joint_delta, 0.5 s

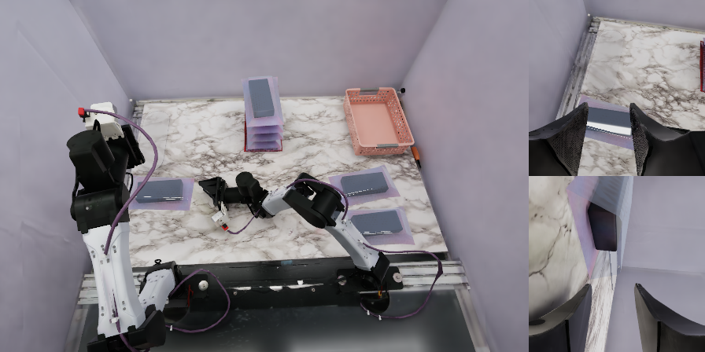R joints 53 141 77 53 -33 -97, 320 227 46, 5 99 -15, 1 15 99, 43. L joints 12 54 77 -39 1 0, 285 363 370, 94 18 -30, 19 -98 0, 41. Camera -148 45 959, 49 -3 -87, -4 -100 1

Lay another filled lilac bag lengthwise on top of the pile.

R507516526481504492501 L500500500500500500501
